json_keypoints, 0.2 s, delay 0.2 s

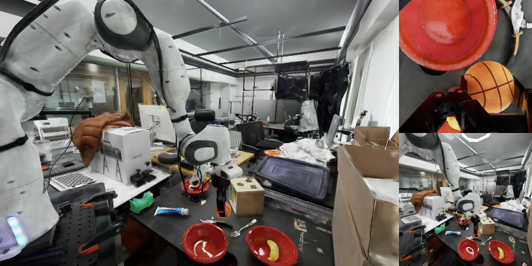R 571 -150 145, 7 -3 -100, 73 69 3, 53. Camera 169 -563 574, 56 80 -20, 82 -57 0
{"arm": {"points": [562.9, -146.2, 264.9, 544.7, -175.0, 144.2, 597.5, -124.9, 146.3]}}

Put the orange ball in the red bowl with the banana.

{"arm": {"points": [639.5, -253.9, 244.8, 636.4, -268.9, 124.7, 659.0, -246.2, 125.6]}}
